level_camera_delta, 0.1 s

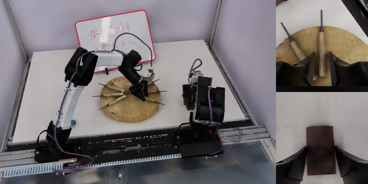R 272 1022 1018, -10 58 81, 99 0 12, 66. L 35 973 987, 69 63 -35, -45 -1 -89, 28. Camera 1041, 0 69 72, 100 0 0

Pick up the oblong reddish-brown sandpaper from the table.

R501506493496502500480 L500500500500500500499
